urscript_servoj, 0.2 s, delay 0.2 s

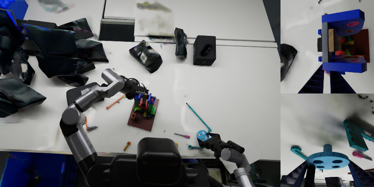R joints 40 -67 -15 -114 -91 35 49, 255 -413 46, 45 23 -87, -45 89 0, 86. L joints -94 58 -70 -80 -68 -66 -26, 479 55 261, 11 -50 -86, -94 23 -25, 14. Camera 55 48 1298, 38 0 -93, 4 -100 2
servoj([0.6961, -1.1747, -0.2533, -1.9814, -1.5804, 0.6159, 0.8607]) # right
rq_move(43) # right
servoj([-1.6442, 1.0205, -1.2201, -1.3983, -1.1895, -1.1529, -0.4604]) # left
rq_move(221) # left

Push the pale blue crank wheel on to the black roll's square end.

servoj([0.6833, -1.1480, -0.3138, -2.0173, -1.7718, 0.6840, 0.8368]) # right
rq_move(145) # right
servoj([-1.6448, 1.0182, -1.2157, -1.4014, -1.1836, -1.1527, -0.4594]) # left
rq_move(255) # left
